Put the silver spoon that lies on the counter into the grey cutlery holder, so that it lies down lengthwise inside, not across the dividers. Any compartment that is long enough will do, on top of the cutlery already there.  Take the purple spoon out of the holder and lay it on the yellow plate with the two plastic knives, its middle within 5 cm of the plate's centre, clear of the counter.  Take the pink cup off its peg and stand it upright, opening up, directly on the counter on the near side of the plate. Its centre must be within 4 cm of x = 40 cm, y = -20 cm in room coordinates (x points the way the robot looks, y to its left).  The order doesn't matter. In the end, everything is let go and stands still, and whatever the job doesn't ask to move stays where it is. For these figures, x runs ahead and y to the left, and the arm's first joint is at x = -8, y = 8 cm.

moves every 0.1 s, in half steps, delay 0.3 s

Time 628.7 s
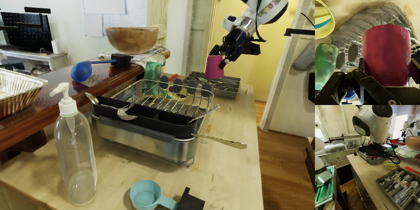C526 R558552438442572462542486410066e643447369

R524516539508522444490
R522522541508522444490
R519528543508522444490
R516538543508522444490
R511546543505520445490
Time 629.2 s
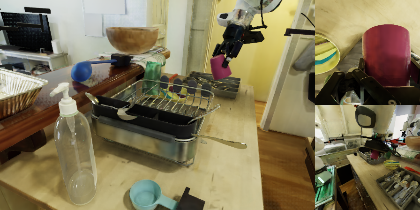C526 R564553441466589468526476406065e642446368

R510554541505520445490
R508556540504520444490
R508560540505520445490
R506562539505522445490
R504560540506522443490
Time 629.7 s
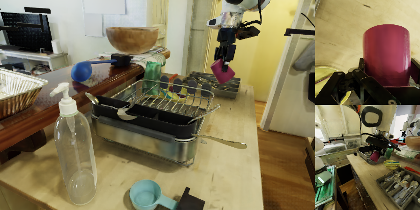C526 R568559443494596474507474404065e638449372

R502558538506522443490
R501558540506520443490
R500558542509520443490
R500558542509520443490
R500558542509520443490
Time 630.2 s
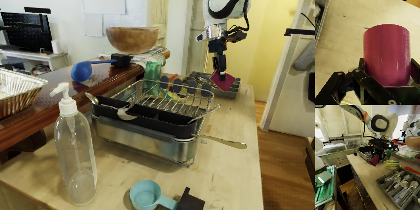C526 R571569444522594474487476404065e629456381

R499558543511520444490
R499558543512520442490
R499558543512520442490
R497556542512518445490
R492548541511514457490
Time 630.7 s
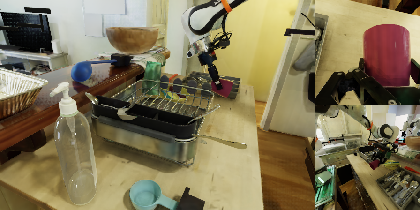C526 R573578445549582471471484406065e617469390

R492544539511508471490
R493536537511506481490
R496528534512504487490
R499524532511504488490
R500522527510502490490
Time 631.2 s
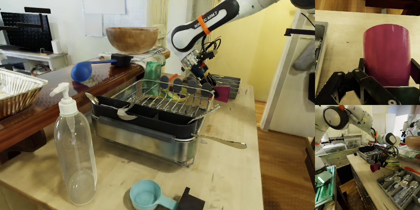C526 R573586447565569467461493408065e606487396

R501524526510502490490
R501524523510500490490
R501520523510500490490
R501516523509500491490
R503510524510500493490
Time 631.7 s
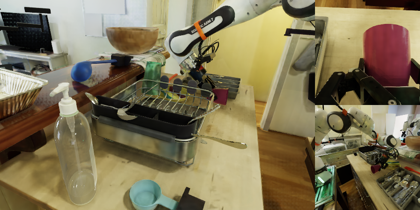C526 R572589448566567466459494409065e604491397

R503508524510500493490
R504508522510500493490
R504508522510500493490
R502508518507500493490
R499508512503502495490
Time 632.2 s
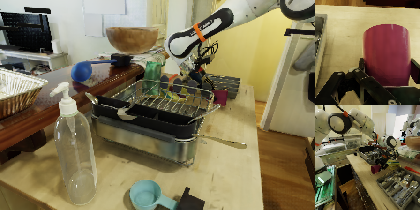C526 R572591448566567467459495409065e603493398

R498504506
hold
hold
hold
hold
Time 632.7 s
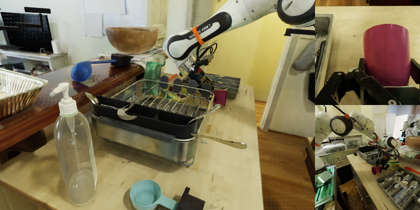C526 R573592451568566469459500409065e602496398

hold
hold
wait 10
R502500497500498500520
R502498497500498500519
R501498498500498500519
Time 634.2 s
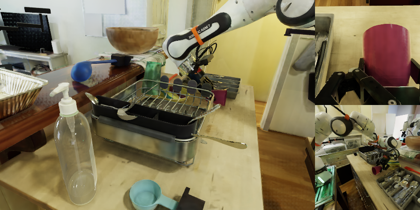C526 R572592451568566469458500409065e602496398

R500496500502500501512
R499494502507500515500
R499494502515502528500
R500494500520502541500
R505490493521506547500
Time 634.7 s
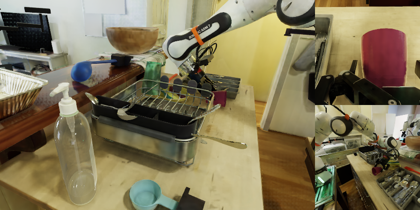C526 R572592451568566469459500409084e603494398

R509488484521510550500
R511490478521510550500
R509494474521510550500
R506496475521510550500
R505496476521510550500
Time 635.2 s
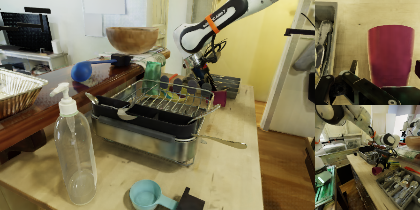C526 R571591454551583479460501408084e612478394

R502496480520510551500
R502496484520508551500
R502494487520504551500
R501494491521502550500
R500494493521502550500
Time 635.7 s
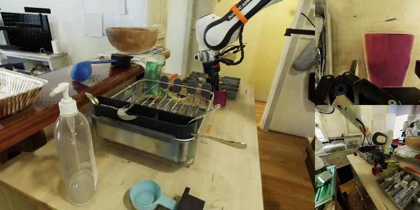C526 R571591452524597490457501410084e624462386

R501494496523502551500
R500494497524502549500
R502494501524502549500
R502494504525502547500
R501494508525502545500
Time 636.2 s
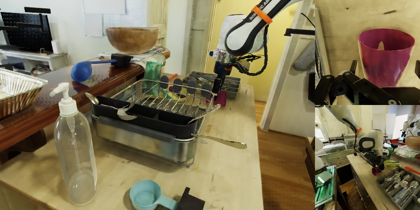C526 R570592451493600503456500410084e633454380

R505498511522502541500
R503496517519502531500
R496500522519502536500
R489502526520502541500
R481502526513504537500
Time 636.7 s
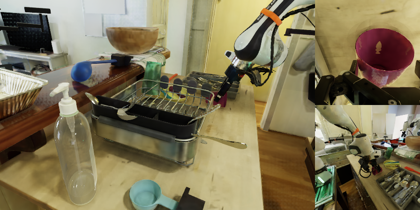C526 R571592449466593517456500410084e642452381

R479500529508506530500
R474494533504504522500
R473488530504504515500
R475484529503502512500
R478482531503504510500
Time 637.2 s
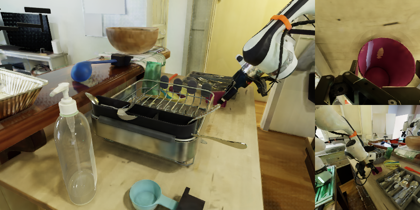C526 R573594448453585524456501410084e659459394

R485486528503502507500
R491492523
R496498512
hold
R501504498
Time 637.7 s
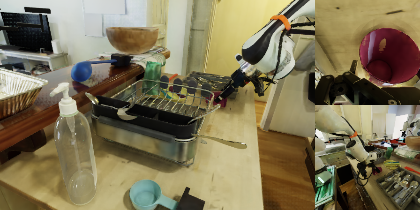C526 R570592451449582525455500410084e662462397

R502502497
hold
hold
hold
hold
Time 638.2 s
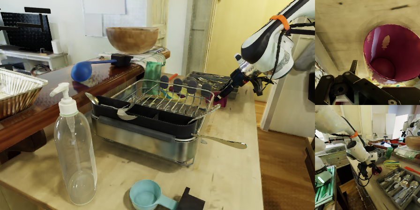C526 R570592452448582525455500411084e663463398

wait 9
R502500497500500500460
R502502497500500500460
R501502498500500500460
R502500501500502500460
R502500501500502500460
R502500501500502500460
R502500501500502500460
